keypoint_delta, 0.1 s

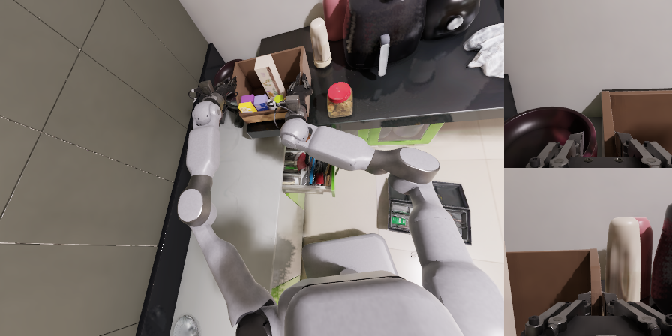R -76 687 659, 15 14 98, 99 1 -15, 11. L -384 670 733, 11 41 91, 99 1 -13, 32. Camera 848, -37 86 36, 92 39 0

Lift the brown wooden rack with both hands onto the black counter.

R498506498510505498488504502 L500512448499504498508506497
